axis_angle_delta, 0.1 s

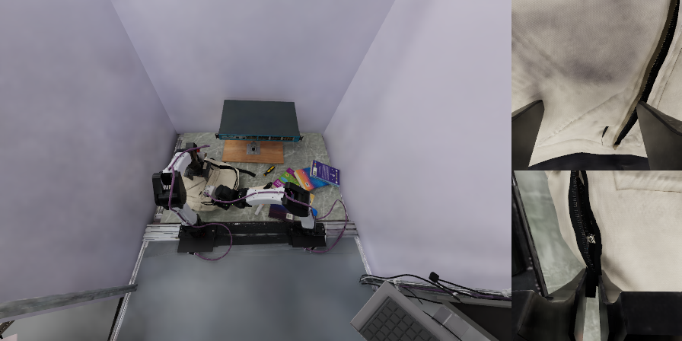R 130 190 83, 17 70 -69, 97 -24 -1, 9. L 298 324 82, 14 -4 -99, -10 -99 2, 88. Camera -180 12 975, 51 -3 -86, -2 -100 3

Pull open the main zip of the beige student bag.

right position: 0.9 -5.8 0.1; rotation: -0.88 -0.46 -0.12 4.2; gripper: 0.0
left position: 1.1 0.0 -2.5; rotation: -0.42 -0.91 -0.02 1.1
